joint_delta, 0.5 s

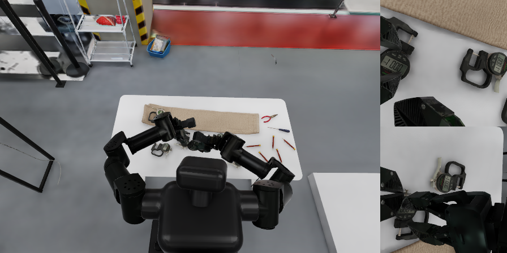R joints -35 -35 56 -117 -14 52 30, 421 43 83, 26 64 -72, 97 -20 16, 0. L joints -59 34 -73 -97 15 60 -46, 482 68 46, 10 -33 -94, -98 -17 -5, 38. Camera -153 37 1304, 50 0 -86, 2 -100 1

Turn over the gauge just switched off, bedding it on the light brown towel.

R530455416496419484540500 L508497495524506482492532
